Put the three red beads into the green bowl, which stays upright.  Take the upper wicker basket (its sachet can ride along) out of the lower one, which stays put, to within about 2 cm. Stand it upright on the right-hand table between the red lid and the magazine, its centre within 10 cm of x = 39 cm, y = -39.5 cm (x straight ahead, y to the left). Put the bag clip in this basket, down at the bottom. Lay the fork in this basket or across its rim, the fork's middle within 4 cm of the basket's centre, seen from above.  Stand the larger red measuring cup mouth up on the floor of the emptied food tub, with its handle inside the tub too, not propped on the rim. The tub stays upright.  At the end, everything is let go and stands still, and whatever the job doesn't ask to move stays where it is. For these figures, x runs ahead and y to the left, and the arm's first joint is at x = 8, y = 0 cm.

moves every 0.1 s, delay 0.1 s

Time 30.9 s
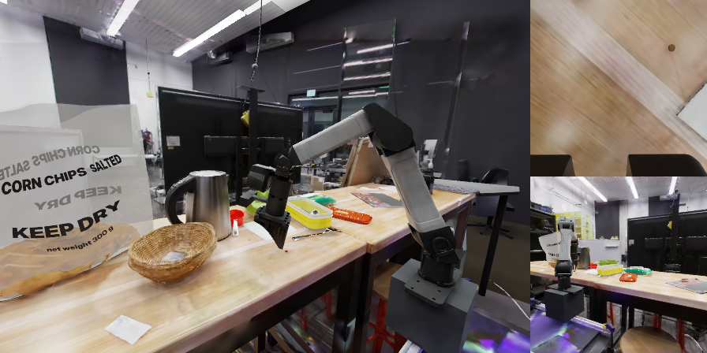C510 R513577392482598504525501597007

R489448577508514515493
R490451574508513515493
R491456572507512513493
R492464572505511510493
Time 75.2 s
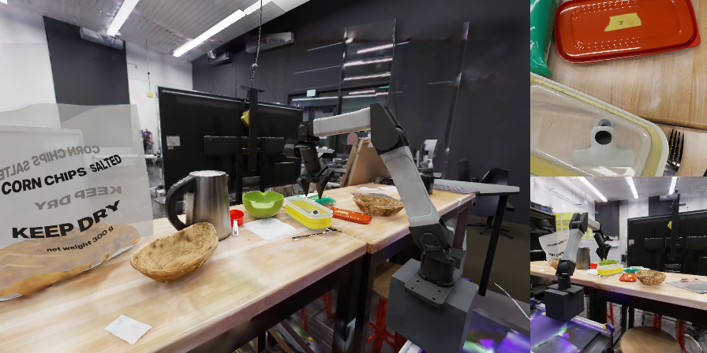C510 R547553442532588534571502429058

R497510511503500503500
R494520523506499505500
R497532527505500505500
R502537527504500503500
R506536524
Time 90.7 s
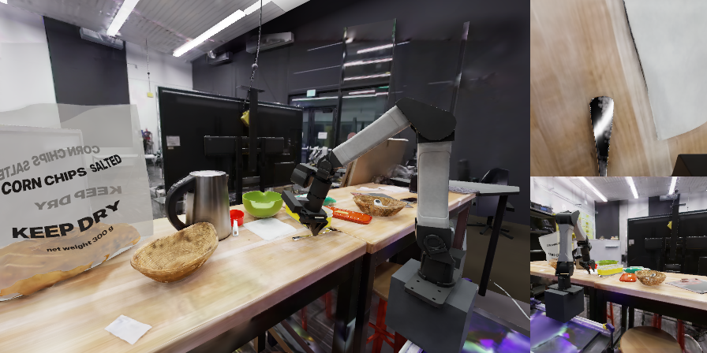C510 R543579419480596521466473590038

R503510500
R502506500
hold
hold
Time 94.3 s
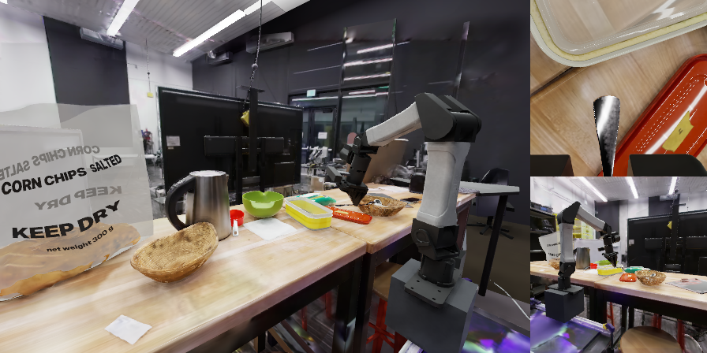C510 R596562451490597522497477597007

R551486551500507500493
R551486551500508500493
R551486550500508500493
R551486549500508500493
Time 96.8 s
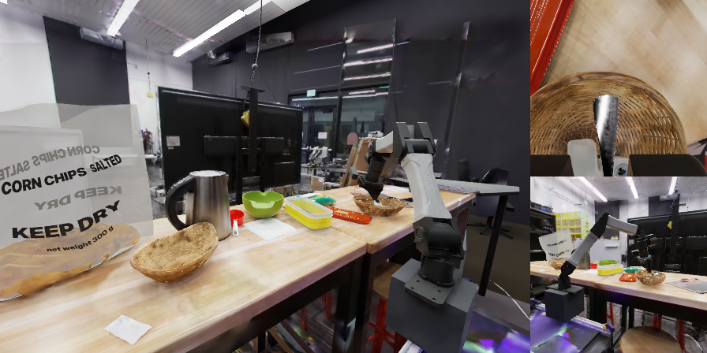C510 R632567487495597525520476595007

R501497500
R502497501
R503497502
R503497502
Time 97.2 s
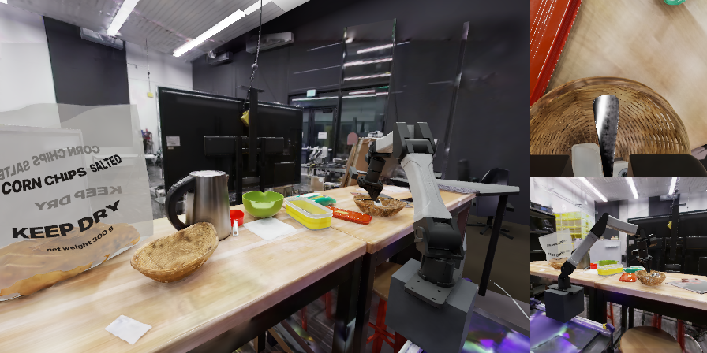C510 R631567487494597525521477595007

R503496502
R502497502
R502497502
R501498501
R501499500
hold
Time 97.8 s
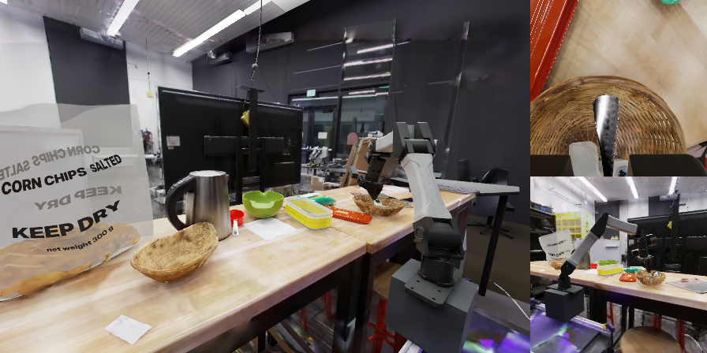C510 R632566487495597526521476595007

hold
hold
R499500500500499500517
R499500500500499500517
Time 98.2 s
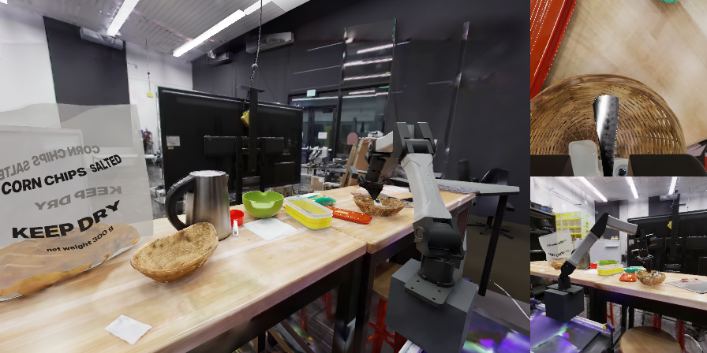C510 R632566487495597526521476595007

R499499500500499500516
hold
hold
hold
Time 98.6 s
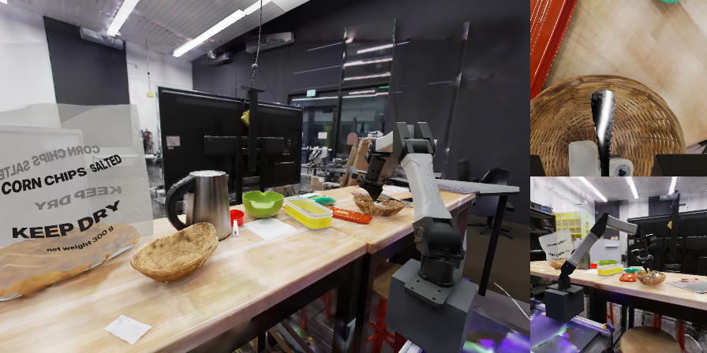C510 R632566487496597526521476595024

hold
R498487497500503500500
R495474494500506500500
R481462495509515501500
R467456497517524502500
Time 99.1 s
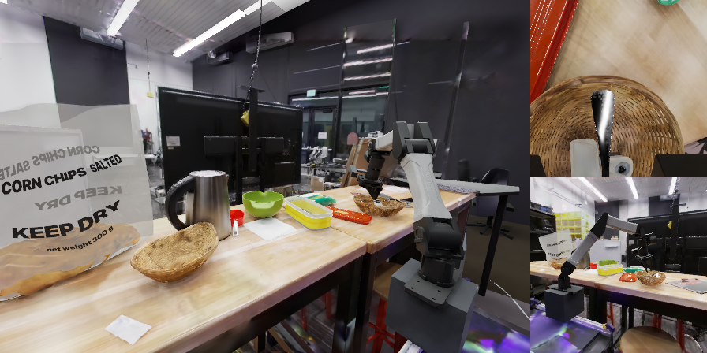C510 R631564487496597526523476594024

R447463484519529504500
R435470478520532505500
R431482469518533506500
R433491464516535506500
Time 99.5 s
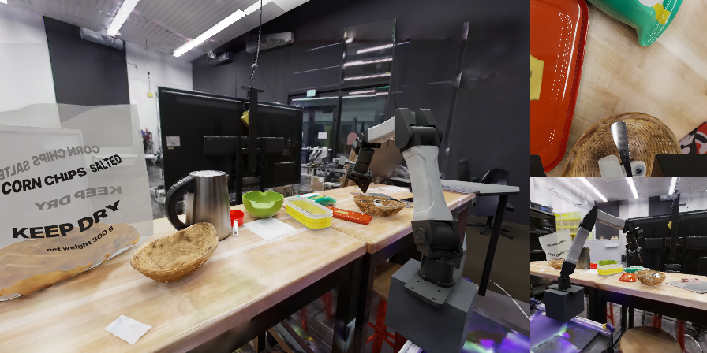C510 R609554477503592540544463582024

R437495462515536506500
R440495460514537505500
R440493462516536505500
R440492462517536505500
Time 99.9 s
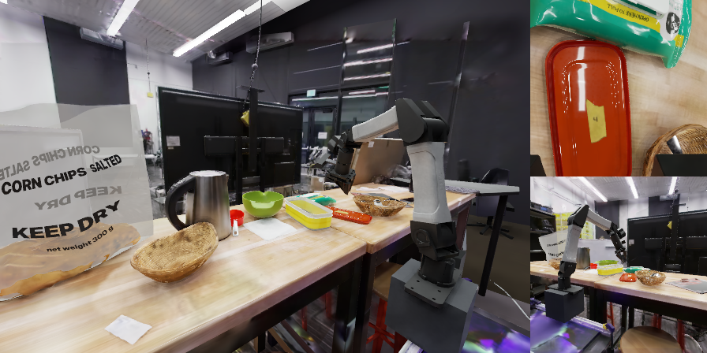C510 R588553465510588546561458567024

R436493464517535508500
R434493464517533510500
R428492469518530520500
R422494474520527529500
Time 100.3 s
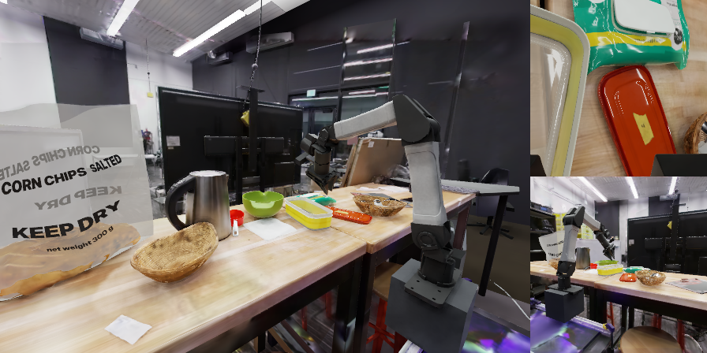C510 R559550451515580558580456541024

R425495474520525534500
R426493475521524537500
R427491475523523538500
R429491474523523538500
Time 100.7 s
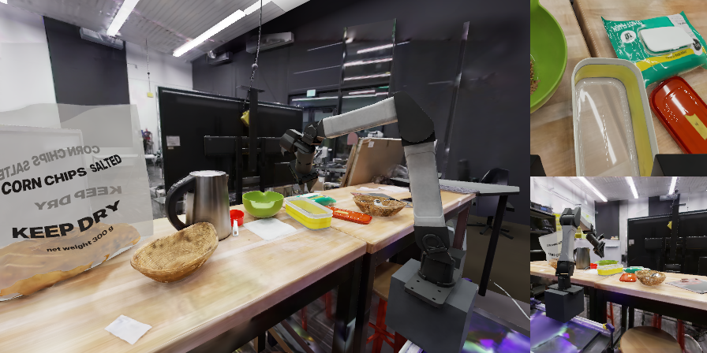C510 R533548439502571570596478520024

R431491472523523537500
R433492473522523537500
R431495474521521536500
R428493475522520537500
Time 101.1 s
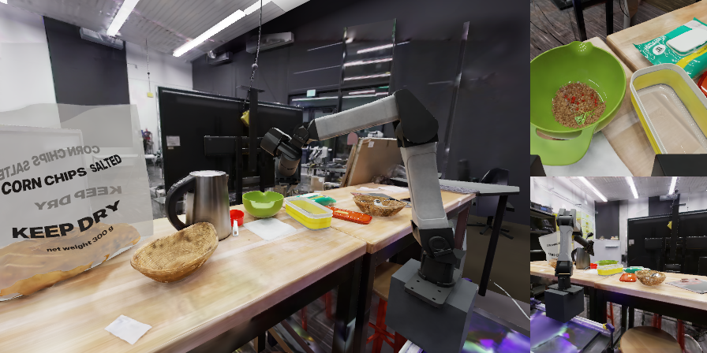C510 R514546427493557582600504506024

R428496480520517536500
R430500483518514534500
R445511496511509523500
R458519505505506514500
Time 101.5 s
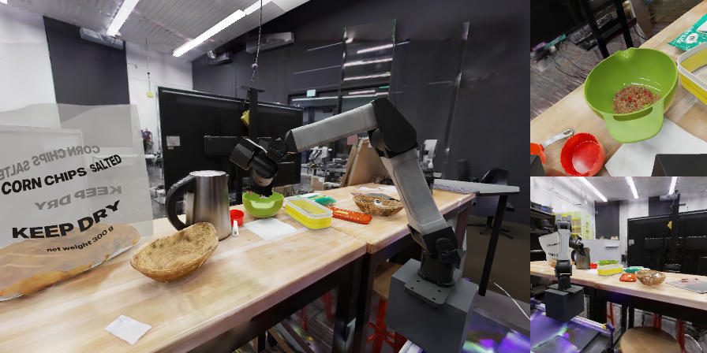C510 R487548415486538592593536499024

R475518513502504507500
R484514516501503504500
R493510515501503502500
R496509513501503501500
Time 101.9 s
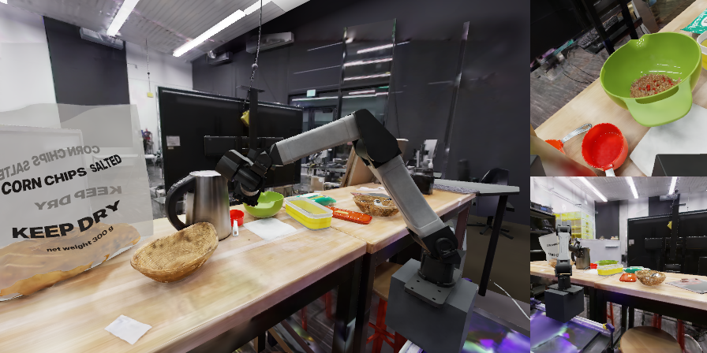C510 R482552417487537592592540498024

R497508509
R498508507
R499507507
R499506507
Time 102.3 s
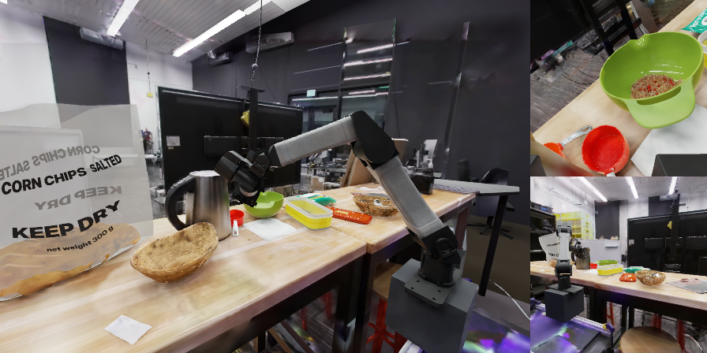C510 R481553418487537592592540497024

R499506507
R499506506
R499505506
R499503504
R499500502
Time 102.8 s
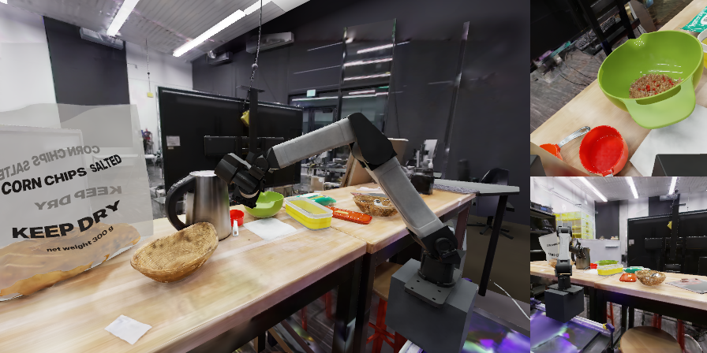C510 R481555420488536592592539496024

R499498501
hold
hold
hold
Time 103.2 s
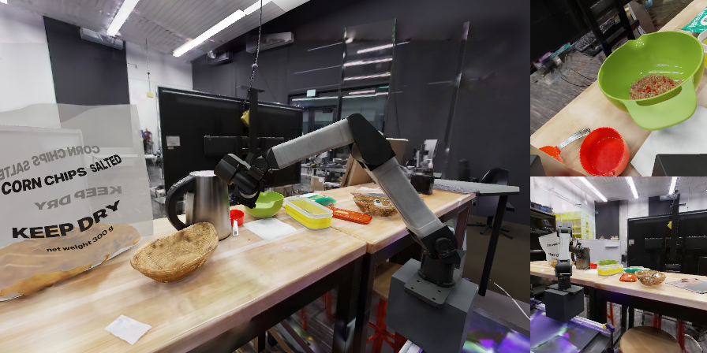C510 R481554420488536593592540496024

hold
R495505509500498502495
R489510518501497504495
R488518528501497504500
R489525532501496504500
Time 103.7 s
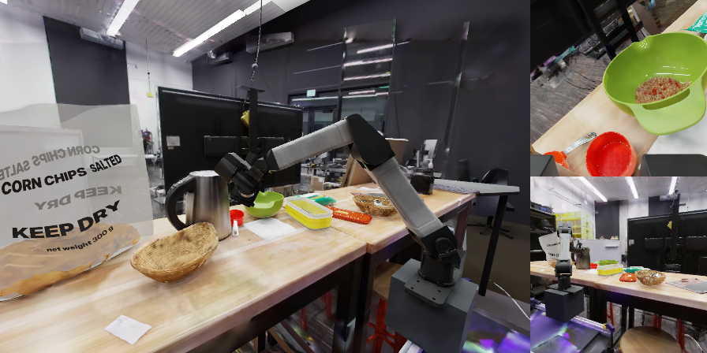C510 R479554423487533593590543497017

R492533531499496501500
R496538527498496498500
R498536520497496496500
R500533514497496495500
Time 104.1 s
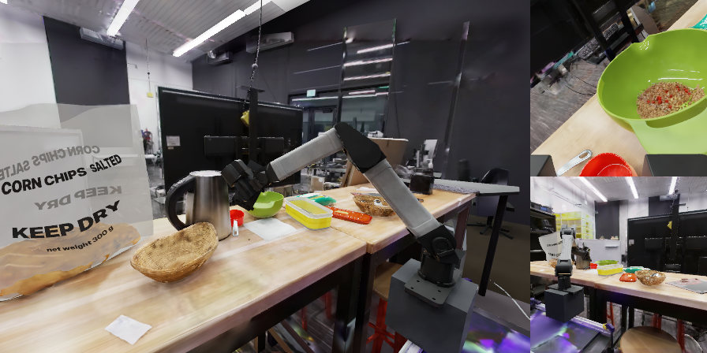C510 R478561435488532594589545496018

R501527508497496495500
R501524504497496496500
R500521502497496496500
R500521502497496496500
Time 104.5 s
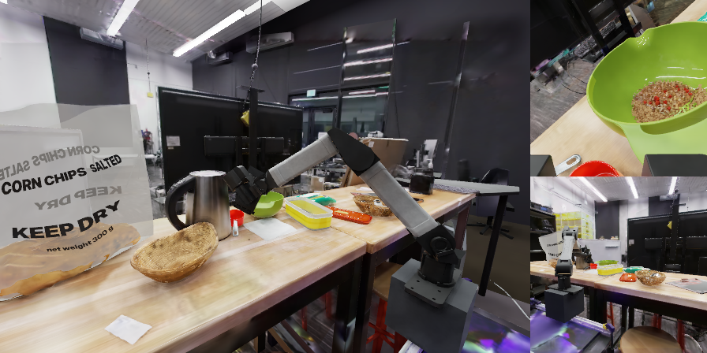C510 R479566440488532594590543496018

R500521502497497496500
R500520503497497497500
R500519503497497497500
R500516503497497498500
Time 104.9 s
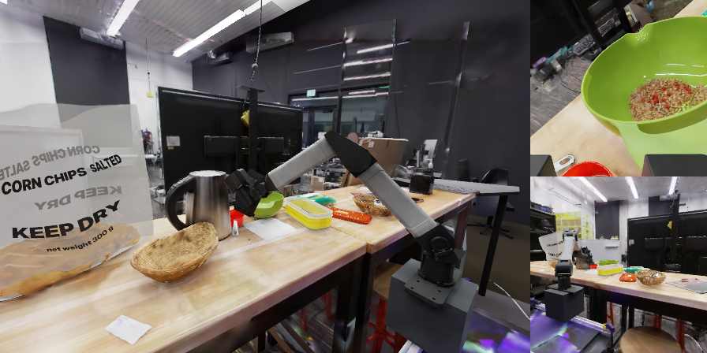C510 R479569441489533594591542496018

R500515502497497498500
R500515502497497497500
R500514500497497497500
R499513498497497497500
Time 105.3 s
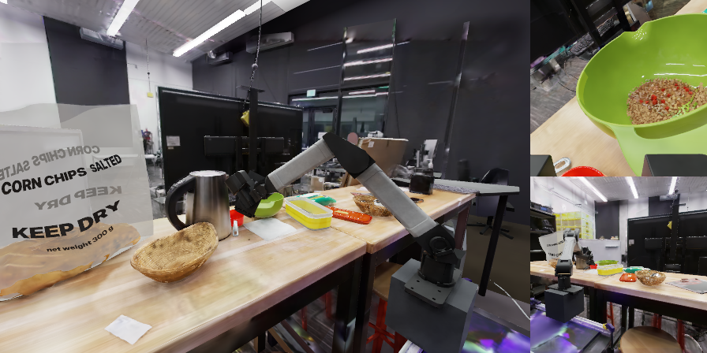C510 R479571443489533594591541496018

R499511497498497498500
R498509497498497499500
R498509497498497499500
R499510496497497498500
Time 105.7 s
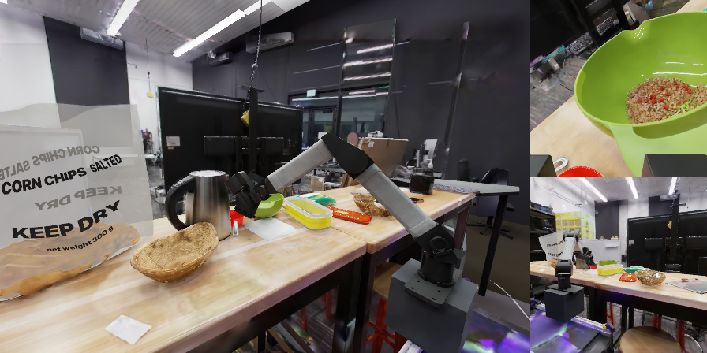C510 R479571443489533594591541496018

R500510496498497498500
R501509497498498498500
R502508498
R501504499
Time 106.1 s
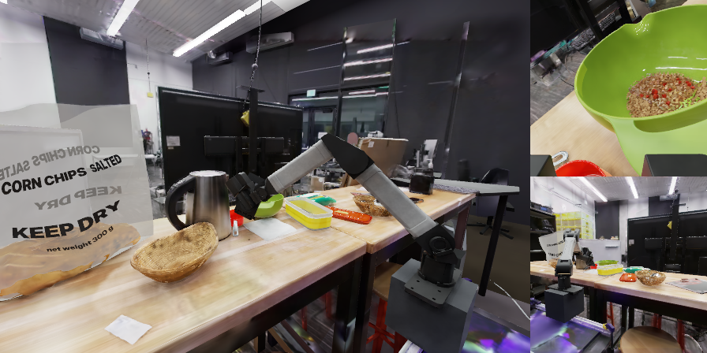C510 R479573443487535593591541497018

R501502499
hold
hold
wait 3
R501500500500500499481
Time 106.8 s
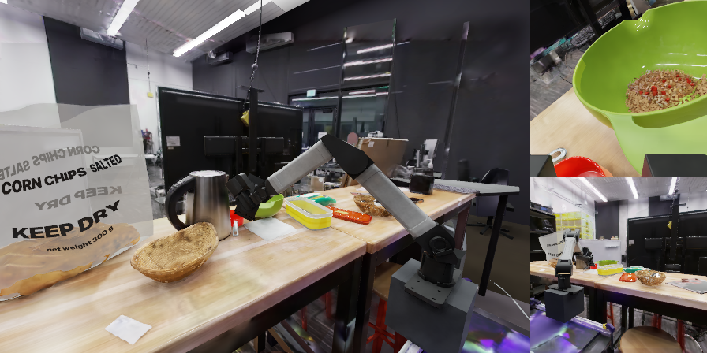C510 R479574442487535593592540498018

R501500500500500499481
R501500500500500499492
hold
hold
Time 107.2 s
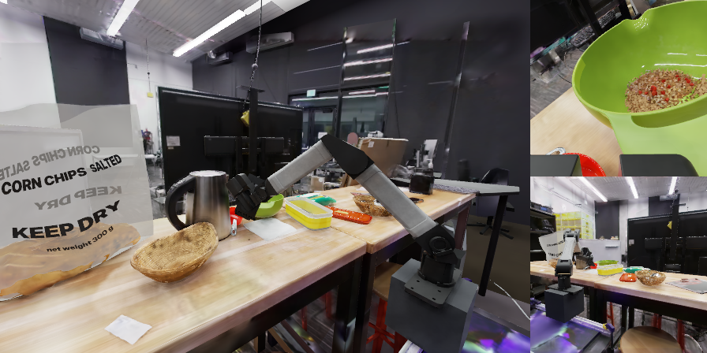C510 R479574442487536593592540498002

hold
R503491501
R505482501500500499498
R506473502
R506462503
R507452503
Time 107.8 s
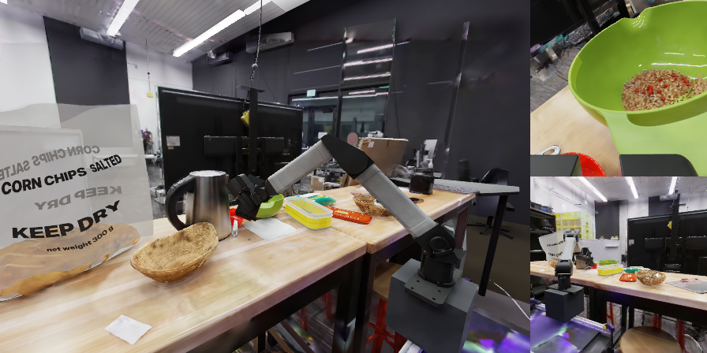C510 R481575442489537592593535497002

R505444504
R502436504501500505498
R499433504502500507498
R499432505502499508498
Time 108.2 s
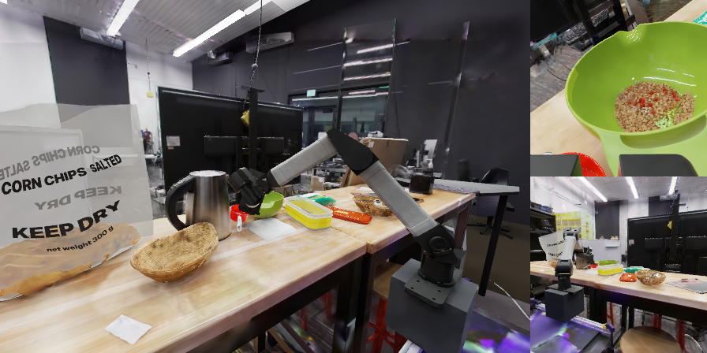C510 R483568443490538592595532497002

R501434505502499507498
R504435507502498507498
R506435509503497508498
R519437514503495507498
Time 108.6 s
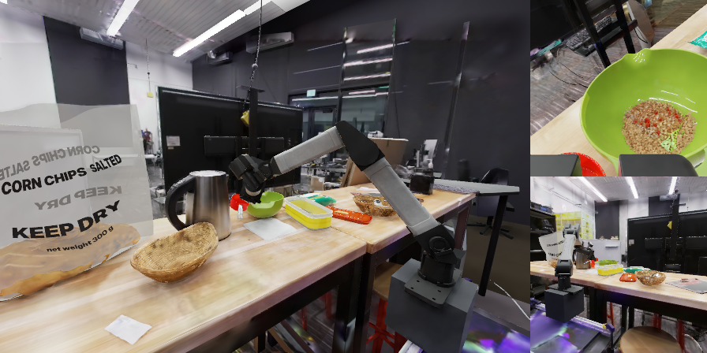C510 R485557444489538592594533498002

R530440518504494506498
R548448525504493503498
R557453530505492502498
R563460532505492500498
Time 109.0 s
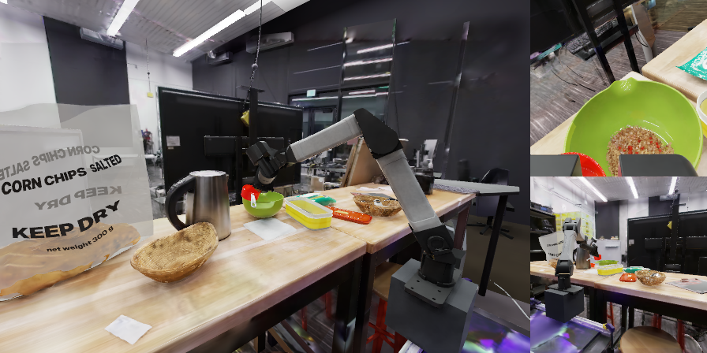C510 R498550450487540591595530501002

R563463532506491500498
R562470531507491500498
R561476530508491500498
R557482528508493500498
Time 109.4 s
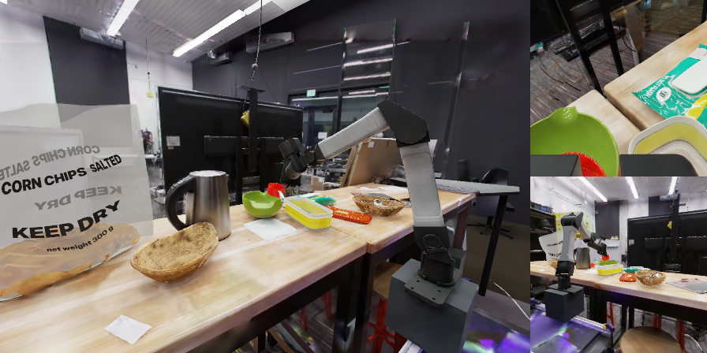C510 R527550462488542590598521503002

R552485527508494500498
R535488521509496502498
R522490517510497504498
R508493512510498506498
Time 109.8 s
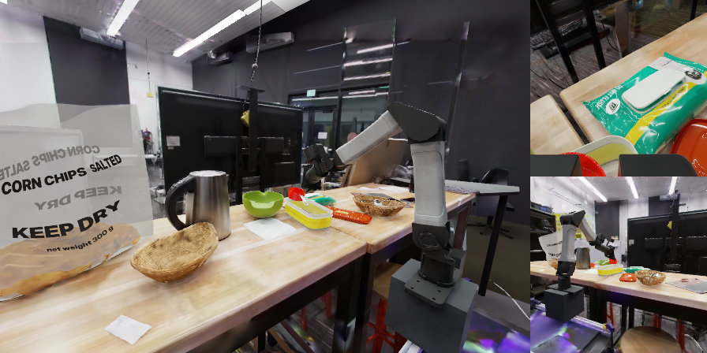C510 R545555469491543590599516502002

R499496509510498507498
R496501509509499507498
R494509508507499506498
R495517507505500505498
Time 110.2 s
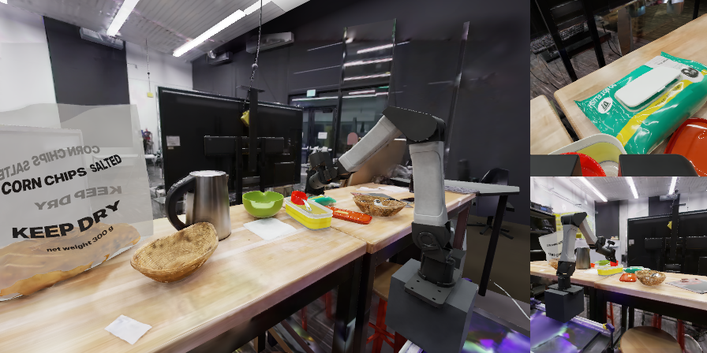C510 R547561470489540591598518504002

R496520506504500504498
R497515505504500504498
R497509504504500504498
R497501504504500504498
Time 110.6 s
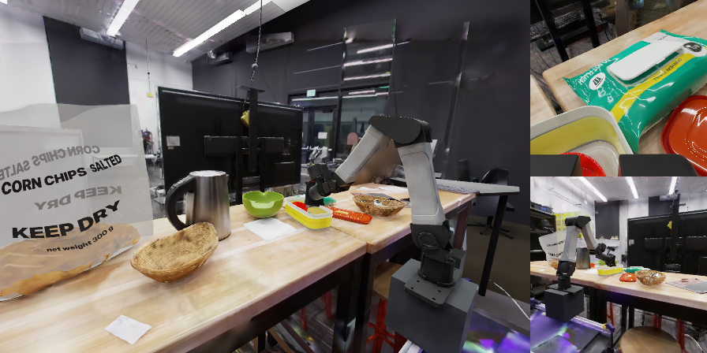C510 R548573469490543590599515504002

R497497505503500503498
R497497503502500503498
R498497503
R498497503
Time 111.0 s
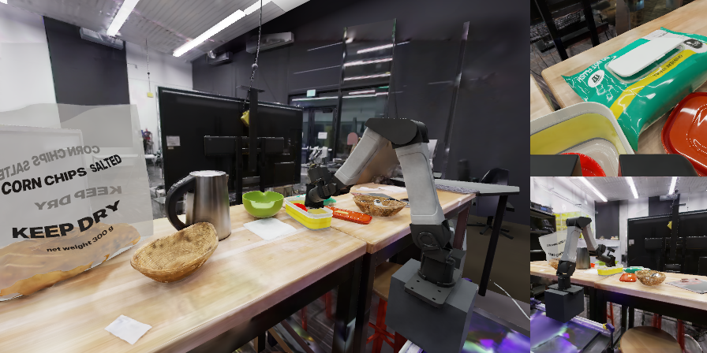C510 R547573469489541590599516504002

R498497502
R498497502
R498497502
R499497502
R499497502
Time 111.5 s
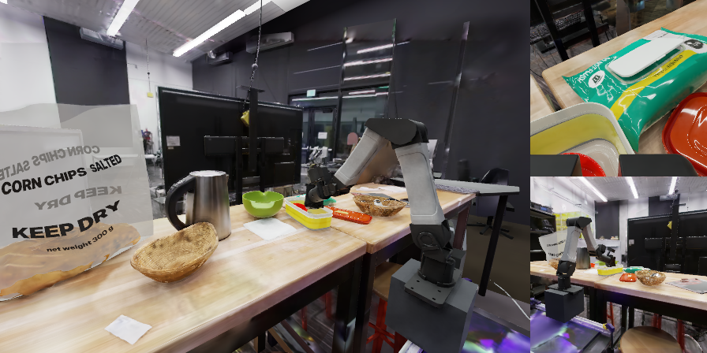C510 R547573469489541591598517504002

R499497501
R499497501
R499497501
R499497501
R499497501
R499497501
R499498501
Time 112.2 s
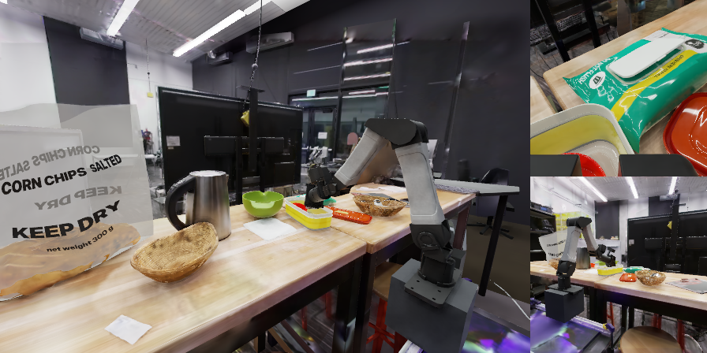C510 R547573470489540591598518504002

R499498501
hold
hold
R500498500501500500514
R500498500501500500514
R500498500501500500513
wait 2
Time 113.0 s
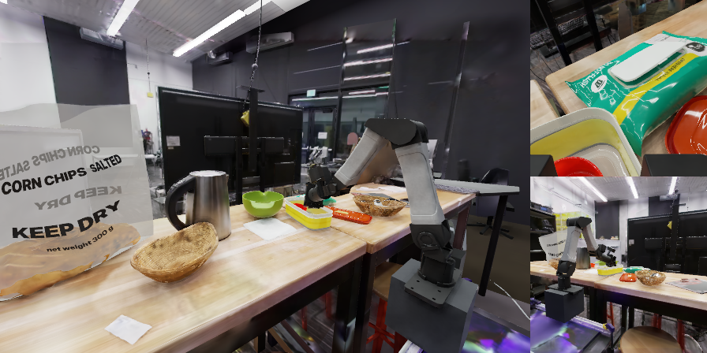C510 R546572470488539591598519505016

R501502499
R501502499
R502502499
R502501499
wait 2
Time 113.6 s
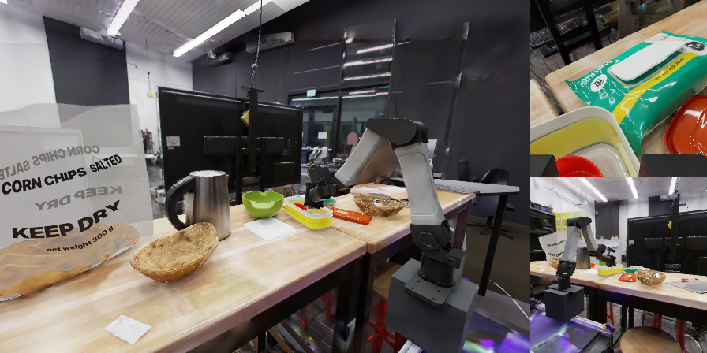C510 R547572470488539591598519504016

hold
R503492493498501498500
R505483486497501497500
R506473480497501497500
R503463476498499498500
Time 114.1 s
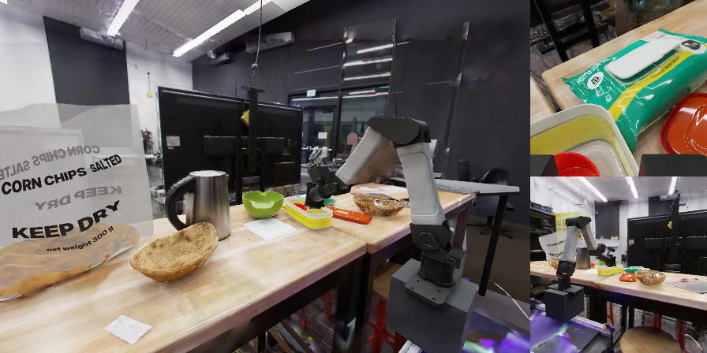C510 R548571468490541591598517504016

R499468471495494497500
R498479467490490494500
R499490462481481488500
R498496459474472484500
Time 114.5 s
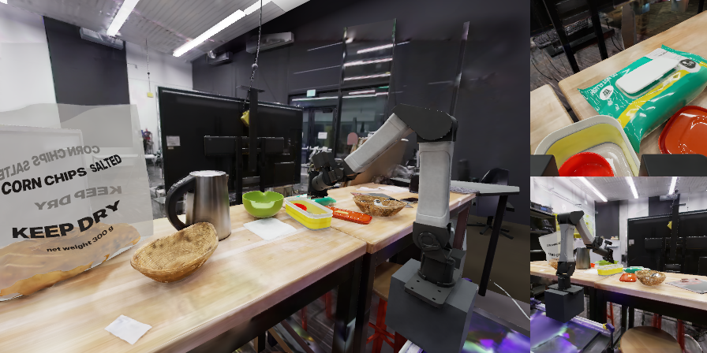C510 R548559461485543589598516508016

R499489459471468482500
R503483458470466482500
R508480458471467481500
R511481455471468481500
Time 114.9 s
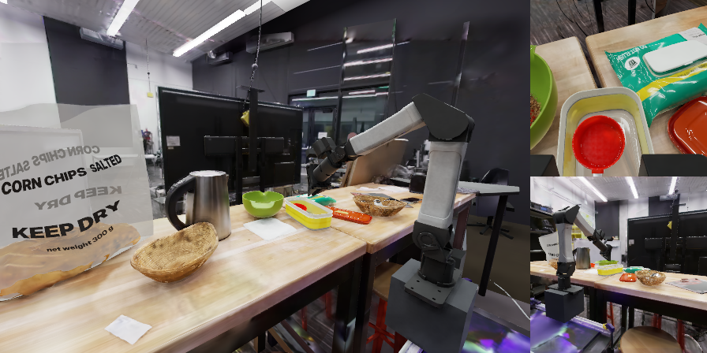C510 R547553453472564571595506532016

R511483459473472482500
R511486465476476484500
R510495473479482486500
R509501477482487488500
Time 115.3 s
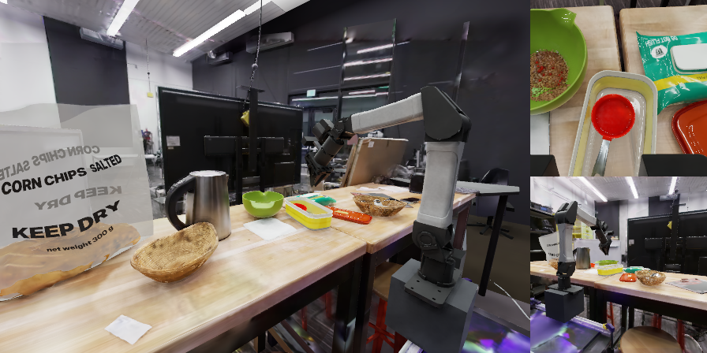C510 R548542447467580550583500555016

R508503481487491491500
R505500486490494494500
R503498491494496497500
R500496496496497498500
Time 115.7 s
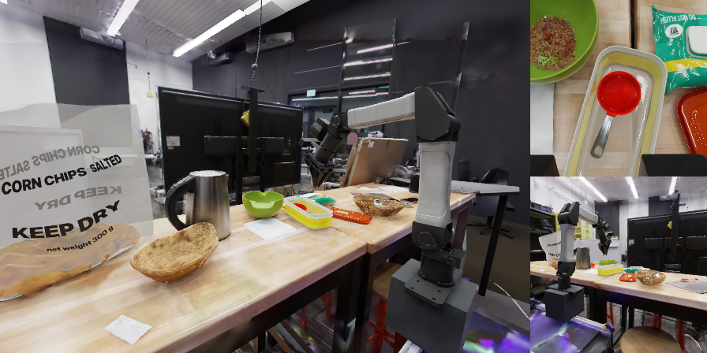C510 R550543444471587540580499560016

R500497497497498499500
R500498498497498500500
R499498498
R499499498
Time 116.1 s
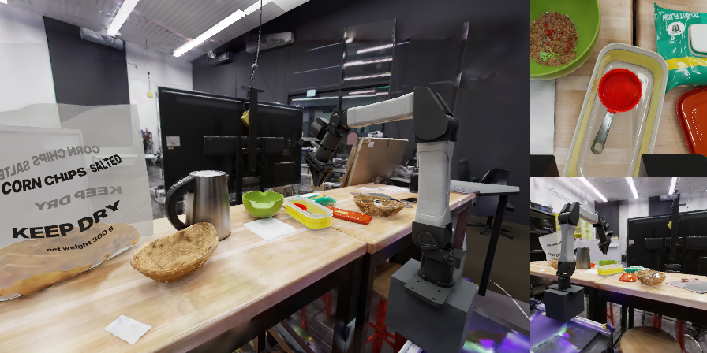C510 R550542443471587539579499561016

R499498498
R499498499
hold
hold
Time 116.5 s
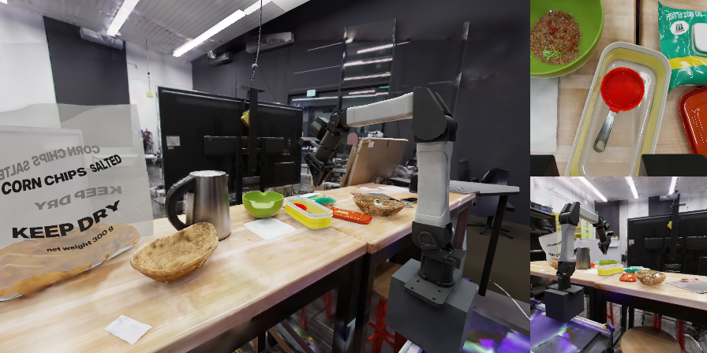C510 R550542443470588537579500562016

hold
hold
hold
hold
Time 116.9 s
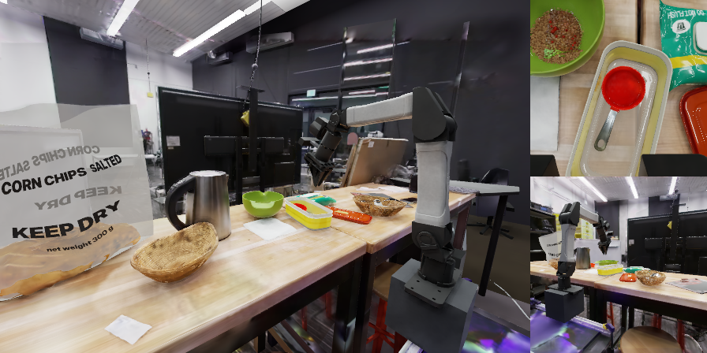C510 R550542443470588537578501562016

hold
hold
hold
hold
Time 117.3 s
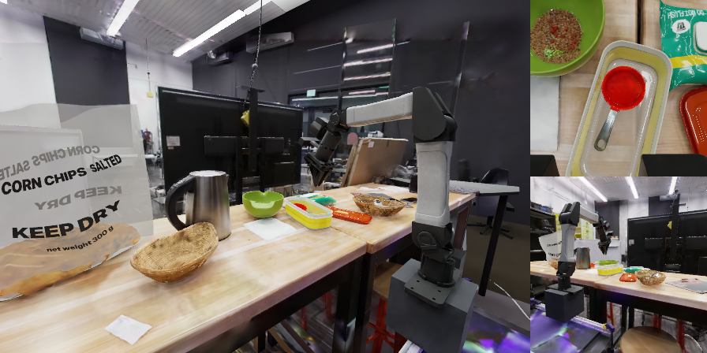C510 R550542443470588537578501562016

hold
hold
hold
hold
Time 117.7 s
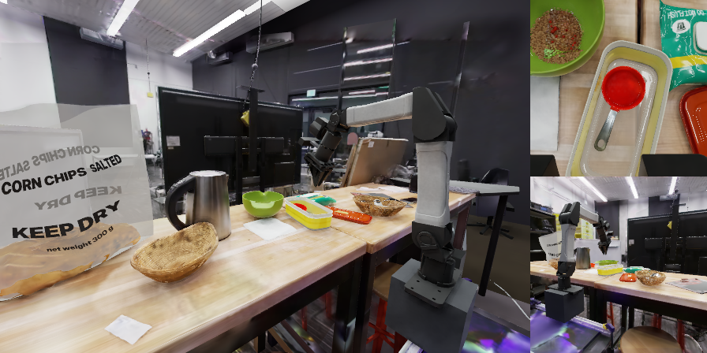C510 R550542443470588537578501562016

hold
hold
